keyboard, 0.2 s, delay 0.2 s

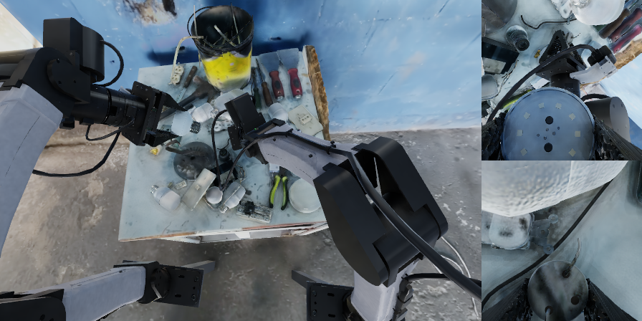R -20 587 333, -17 81 56, 96 2 28, 35. L -152 386 247, 53 80 28, 37 -52 77, 53. Camera 613, -5 92 38, 100 5 0

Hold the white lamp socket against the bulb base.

R> d9 r19 s8 k5 e4 j5 x35 L> x10
